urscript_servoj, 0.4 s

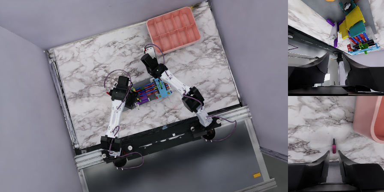R joints 29 133 108 -37 13 21, 477 -72 37, 49 2 -87, 6 -100 1, 29. L joints -26 110 102 -85 15 -75, 276 89 167, -16 -20 -97, 76 -65 1, 44. Camera 228 49 1462, 5 -1 -100, -29 -96 0
servoj([0.5012, 2.3189, 1.8854, -0.6533, 0.2335, 0.3658]) # right
rq_move(172) # right
servoj([-0.4546, 1.9164, 1.7789, -1.4838, 0.2628, -1.3122]) # left
rq_move(128) # left

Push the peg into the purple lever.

servoj([0.5073, 2.2810, 1.7454, -0.5287, 0.2346, 0.3817]) # right
rq_move(174) # right
rq_move(127) # left
